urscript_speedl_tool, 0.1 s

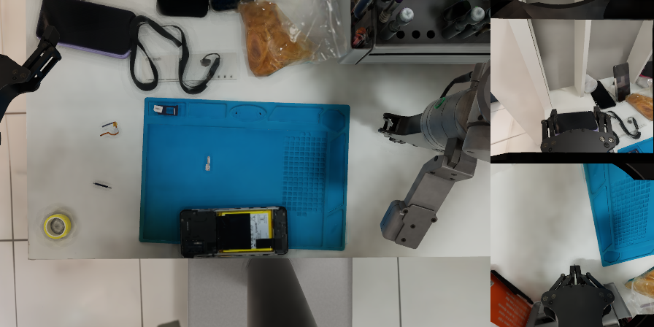R 214 574 36, 0 100 -1, -96 0 29, 3. L -267 458 154, 25 29 92, 97 -4 -25, 72. Camera 618, -1 100 -1, 100 1 0

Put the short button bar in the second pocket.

speedl(in_tool([0.030, 0.130, -0.016, -0.01, 0.01, 0.73]), a=5) # right
rq_move(249) # right
speedl(in_tool([0.000, 0.000, 0.000, 0.00, 0.00, 0.00]), a=5) # left
rq_move(0) # left
